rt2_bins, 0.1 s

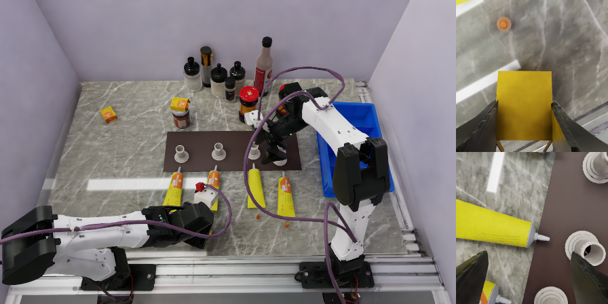R 333 -101 135, -16 74 -65, 98 21 0, 67. L 115 77 41, 43 -34 -84, -46 -88 12, 42. Camera -181 1 957, 53 -1 -85, -1 -100 0

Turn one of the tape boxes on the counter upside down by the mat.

0 128 128 128 128 128 128 47 127 113 128 126 113 113 255
